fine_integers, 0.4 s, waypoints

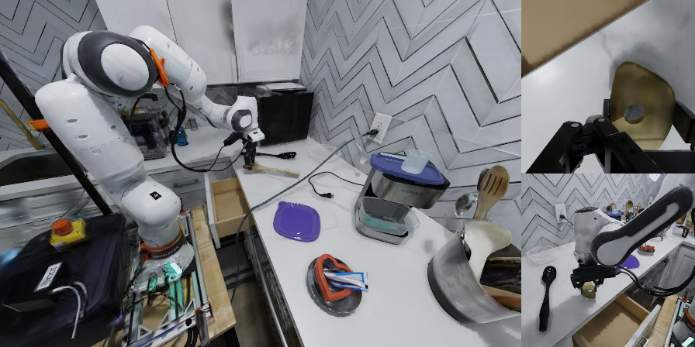R 436 220 42, 0 0 -100, 62 78 0, 59. Camera 157 -478 515, 35 74 -57, 90 -44 -2
43567,22033,4215,-10356,-29653,23,5882

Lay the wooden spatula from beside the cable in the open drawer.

33162,26908,7346,-17085,-25803,-669,1884
